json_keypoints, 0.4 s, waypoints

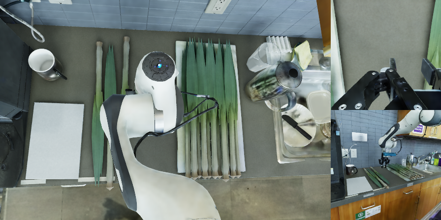R 660 74 213, 3 2 -100, 14 99 3, 43. Camera 489 141 998, 15 -16 -97, -16 -98 14
{"arm": {"points": [656.2, 70.8, 333.4, 655.7, 42.3, 212.6, 664.6, 104.9, 214.3]}}

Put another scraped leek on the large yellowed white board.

{"arm": {"points": [700.0, 139.3, 304.3, 695.3, 107.8, 184.4, 705.1, 170.2, 184.2]}}
